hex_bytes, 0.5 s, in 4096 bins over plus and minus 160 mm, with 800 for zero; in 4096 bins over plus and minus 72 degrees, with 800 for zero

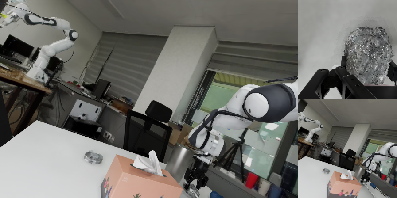R 392 278 838, 0 100 -4, 95 2 30, 60. Camera 308, -4 -8 100, 90 -44 0

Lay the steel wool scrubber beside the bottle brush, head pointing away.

80280580F802802803C1D
